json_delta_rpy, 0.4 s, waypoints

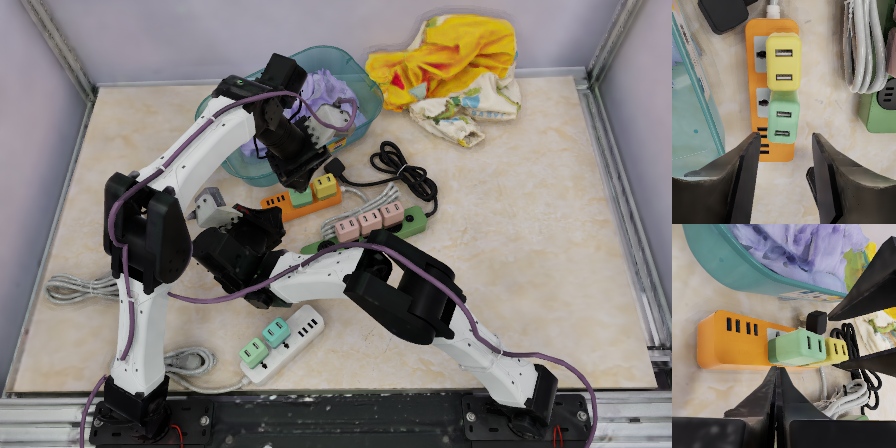R 358 112 86, 97 -4 -23, 14 -68 72, 0. L 410 61 117, 13 -40 -91, -93 -36 3, 38. Camera -171 -41 951, 50 4 -87, 0 -100 -5

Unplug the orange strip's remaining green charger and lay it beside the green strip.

{"right": {"position": {"x": 3.1, "y": -5.8, "z": 1.4}, "rotation": {"roll": -1.4, "pitch": -0.5, "yaw": -1.5}}, "left": {"position": {"x": 3.3, "y": -4.2, "z": 4.8}, "rotation": {"roll": -2.1, "pitch": -1.6, "yaw": -0.2}}}
